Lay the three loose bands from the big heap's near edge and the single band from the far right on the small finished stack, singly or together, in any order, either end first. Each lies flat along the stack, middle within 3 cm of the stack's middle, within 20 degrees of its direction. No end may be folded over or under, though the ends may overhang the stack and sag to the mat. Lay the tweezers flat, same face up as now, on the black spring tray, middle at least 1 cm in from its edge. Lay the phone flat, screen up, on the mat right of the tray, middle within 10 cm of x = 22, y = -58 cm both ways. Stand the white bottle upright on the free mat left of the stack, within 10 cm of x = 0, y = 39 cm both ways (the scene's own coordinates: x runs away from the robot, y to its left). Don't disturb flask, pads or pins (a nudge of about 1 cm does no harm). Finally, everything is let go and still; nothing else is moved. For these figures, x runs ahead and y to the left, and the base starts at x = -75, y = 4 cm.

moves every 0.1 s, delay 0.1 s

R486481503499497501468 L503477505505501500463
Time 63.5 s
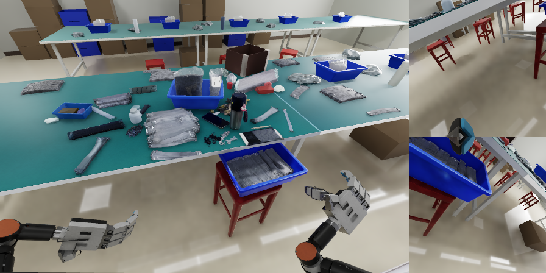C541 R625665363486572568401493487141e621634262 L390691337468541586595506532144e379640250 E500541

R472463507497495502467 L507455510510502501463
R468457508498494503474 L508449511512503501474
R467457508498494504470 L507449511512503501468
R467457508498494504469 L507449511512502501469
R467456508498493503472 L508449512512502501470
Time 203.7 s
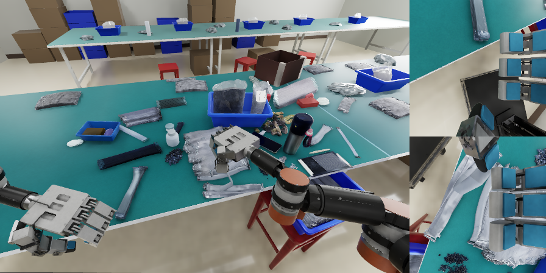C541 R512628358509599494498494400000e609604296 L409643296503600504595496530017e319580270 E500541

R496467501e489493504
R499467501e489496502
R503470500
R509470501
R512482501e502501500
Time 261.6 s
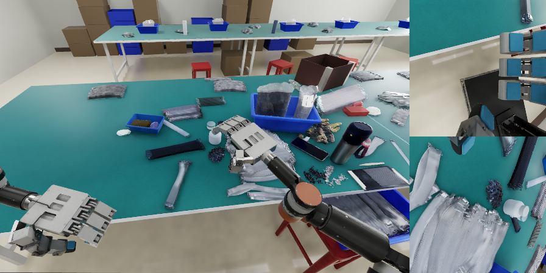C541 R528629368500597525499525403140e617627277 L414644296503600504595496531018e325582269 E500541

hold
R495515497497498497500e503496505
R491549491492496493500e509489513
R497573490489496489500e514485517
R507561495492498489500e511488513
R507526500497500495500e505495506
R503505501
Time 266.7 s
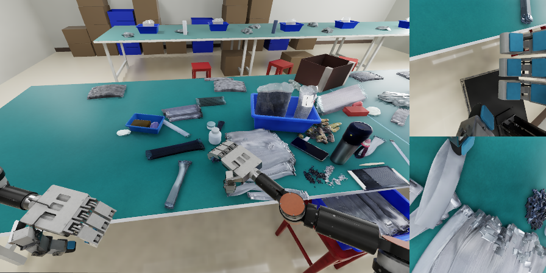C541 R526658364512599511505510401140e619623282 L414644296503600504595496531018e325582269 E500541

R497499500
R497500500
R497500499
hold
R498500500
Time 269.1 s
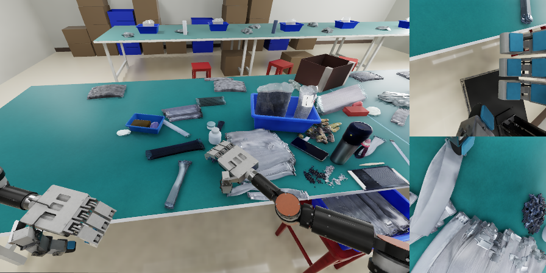C541 R523658364512599511505510401140e617623282 L414644296503600504595496531018e325582269 E500541

R500488500500500500479
R501491496499496501473
R502495492499493501472
R504497493500494500500
R502499496500496500506
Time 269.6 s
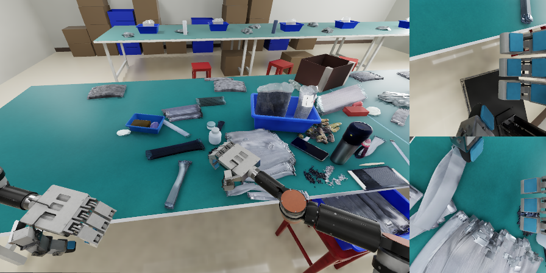C541 R521649358510599511513510401083e619617281 L413639291503600504594496532018e324576263 E500541

R502499496499496500471
R503498495499495500470
R503498495499495500500
R503499495499495500505
R502499497500496501500
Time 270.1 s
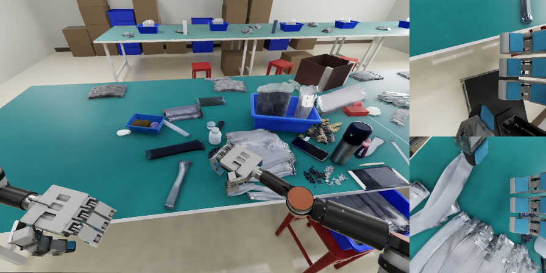C541 R522648355509599510523508403054e623616281 L413639291503600504594496532018e324576263 E500541

R502500498499497500477
R503501497497496500477e498503497
R503501497497495500500
R502502498498496500500
R501501497497497501500e489506490
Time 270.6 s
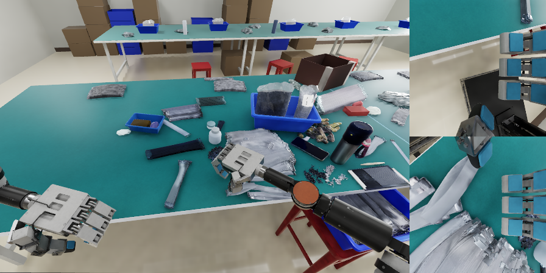C541 R525653357509599508529505404030e622624280 L414644296503600504595496531018e324581269 E500541

R501501497497497501500
R501501498498497500500
R501501498498497500482
R501501499498497500483
R501502499498498500500
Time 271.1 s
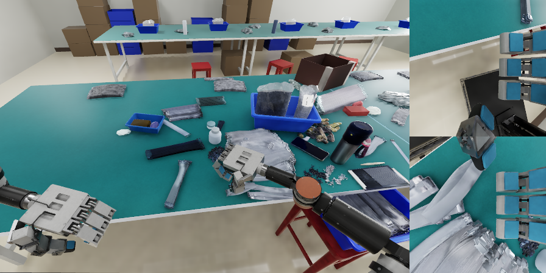C541 R526654355508600504535501406012e620626278 L414644296503600504595496531018e324581269 E500541

R501502499498498500500
R502501499498497500500
R502501499498497500500
R501502499498498500500
R501502499498498500500e502494504
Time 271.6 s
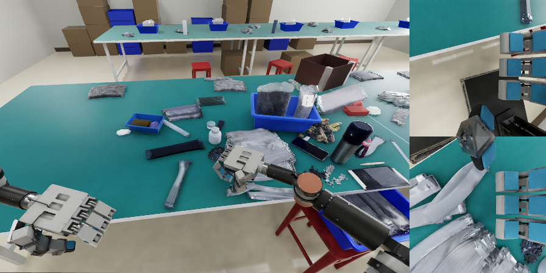C541 R527654355508600500539497408013e619625279 L414644296503600504595496531018e324581269 E500541

R501501499498497500500e502494504
R502502499498497499500
hold
hold
hold
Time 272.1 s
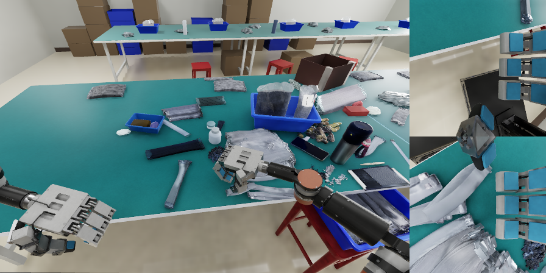C541 R527655354509600498543494410013e620624281 L414644296503600504595496531018e324581269 E500541

hold
R500502500
R500503500
R500503500
R500503500
R500503500
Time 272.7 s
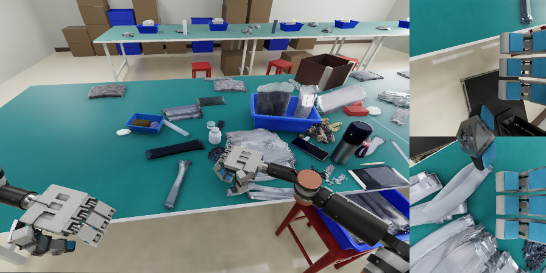C541 R527656354509600498543494410013e619624281 L414644296503600504595496531018e324581269 E500541

R500503500
R500503500
R500503500
R499503500
R499503499
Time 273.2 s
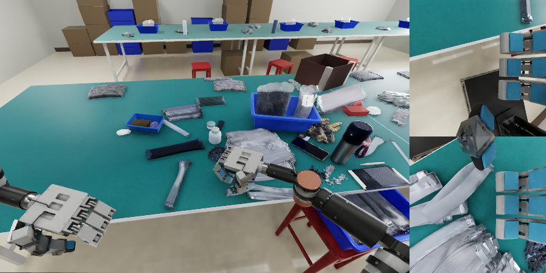C541 R527657354509600498543494410013e619625280 L414644296503600504595496531018e324581269 E500541

R500503499
R500504500
R500504500
R500503500
R500503500
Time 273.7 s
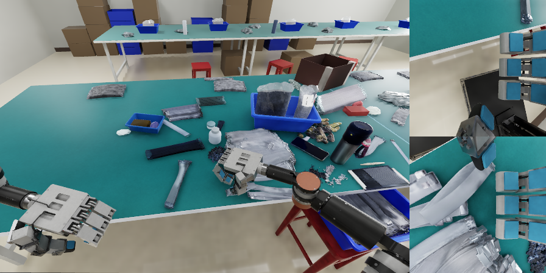C541 R527658354509600498543494410013e618625280 L414644296503600504595496531018e324581269 E500541

R500503500
R500503500
R499503500
R499503500
R500502500
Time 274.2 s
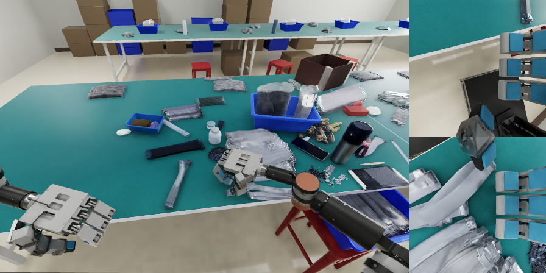C541 R527659354509600498543494410013e617626279 L414644296503600504595496531018e324581269 E500541

R500502500
R500503500
R500504500
R500504500
R500503500
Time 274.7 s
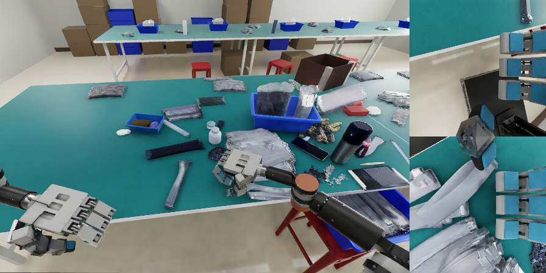C541 R527660354509600498543494410013e616626278 L414644296503600504595496531018e324581269 E500541

hold
R500502499
R500503499
R500503500
R500502500
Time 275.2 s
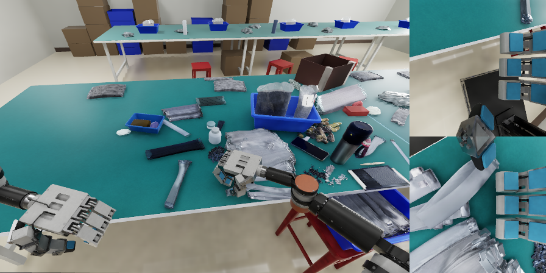C541 R527661354509600498543494410013e616627278 L414644296503600504595496531018e324581269 E500541

R500502500
R500503500
R499503500
R499502500e504499501
R500502500e505499501
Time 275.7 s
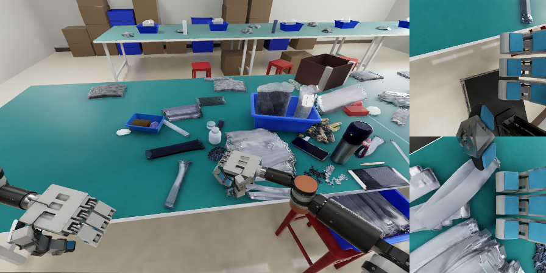C541 R527662354509600498543494410013e615627278 L414644296503600504595496531018e324581269 E500541

R501503500
R500502500
R500502500
R500503500
R500503500
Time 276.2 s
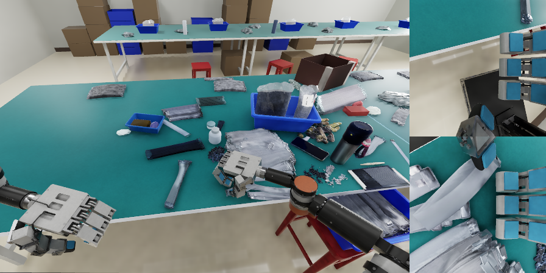C541 R527663354509600498543494410013e616627278 L414644296503600504595496531018e324581269 E500541

R500500500
R500500500
hold
hold
R500502500
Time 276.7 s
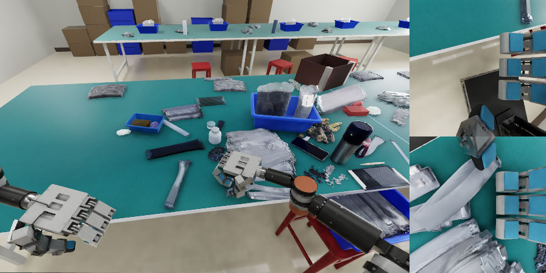C541 R527663354509600498543494410013e616627278 L414644296503600504595496531018e324581269 E500541

R500503500
R500502500500500500486
R500501500500500500486
hold
hold
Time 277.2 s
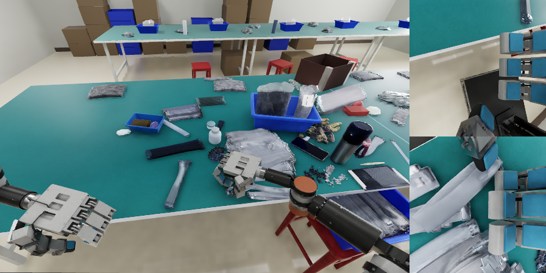C541 R527663354509600498543494410000e616627278 L414644296503600504595496531018e324581269 E500541

hold
R500499500
R500496500
R500493500
R500492500
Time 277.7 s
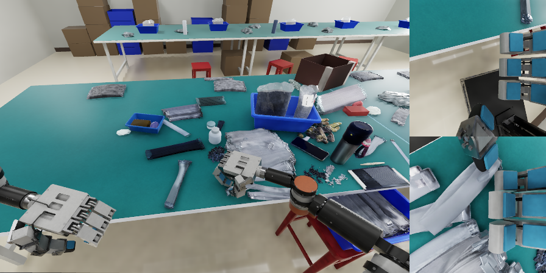C541 R527662354509600498543494410000e616626278 L414644296503600504595496531018e324581269 E500541

R501495501
hold
hold
hold
hold
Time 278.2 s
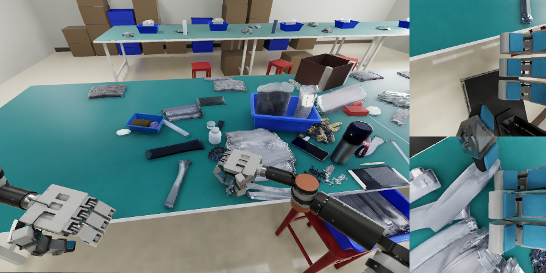C541 R527660354509600498543494410000e617626279 L414644296503600504595496531018e324581269 E500541

hold
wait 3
R494501499
R488501498
R485500497500501500500
R488500498
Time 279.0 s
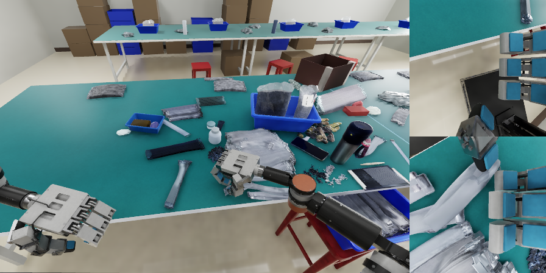C541 R524660354509600498542494410000e616626279 L414644296503600504595496531018e324581269 E500541

R488501498500501500500
R487501498
R486501497500502500500
R488501498
R488501497
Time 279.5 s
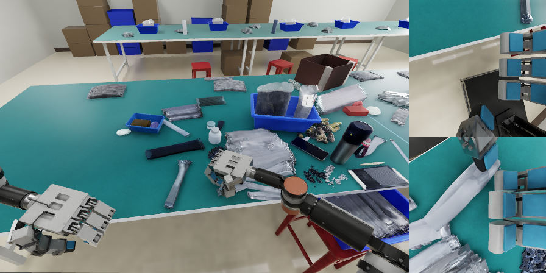C541 R517660353509600497540494408000e611625280 L414644296503600504595496531018e324581269 E500541

R486501497500502500500
R486501498
R488501498500501500500
R489500498500502500500
R490501498
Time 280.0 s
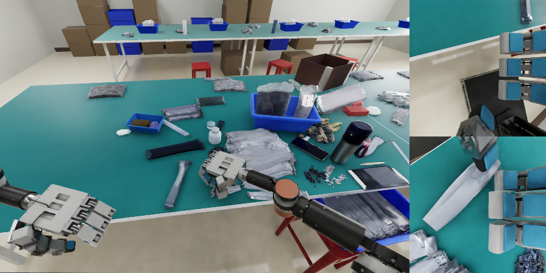C541 R510660352509600497537494407000e607625280 L414644296503600504595496531018e324581269 E500541

R492501498500502500500
R492501498e499498502
R493501498
R493501497500501500500
R495501499
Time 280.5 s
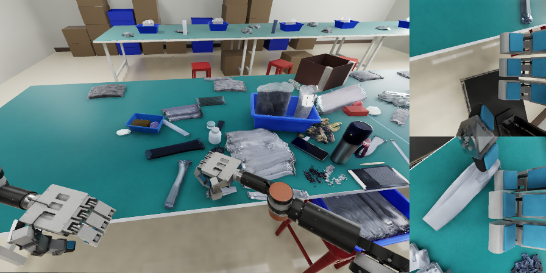C541 R506661351509600497534494406000e605624280 L414644296503600504595496531018e324581269 E500541

R495501499
R496500499500501500500
R496500499
R496501499500501500500
R496501499
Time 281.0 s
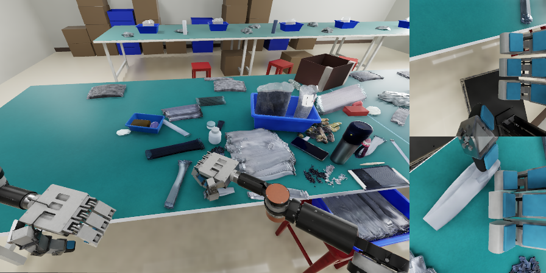C541 R504660351509600497533494406000e604624280 L414644296503600504595496531018e324581269 E500541

R497501499
R497501499
R497501500500501500500
R497501500
R498501499
